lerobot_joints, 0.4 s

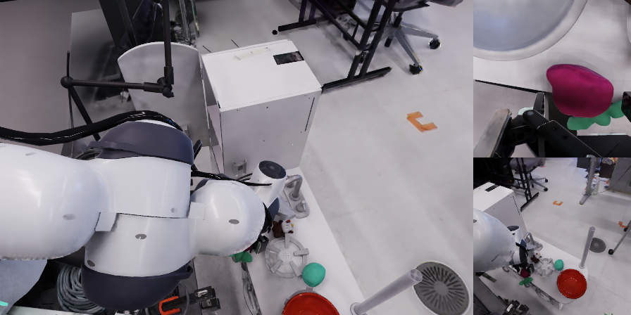R joints -21 89 28 -85 -69 139 -149, 491 89 27, -19 -10 -98, 32 -95 3, 81. Camera 390 -259 973, 12 57 -81, 98 -20 0
{"j1.pos": -20.5, "j2.pos": 89.1, "j3.pos": 28.1, "j4.pos": -84.6, "j5.pos": -69.4, "j6.pos": 139.3, "j7.pos": -149.3, "grip.pos": 92}

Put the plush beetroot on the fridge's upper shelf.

{"j1.pos": -19.9, "j2.pos": 91.9, "j3.pos": 27.9, "j4.pos": -81.2, "j5.pos": -69.6, "j6.pos": 140.6, "j7.pos": -150.3, "grip.pos": 88}
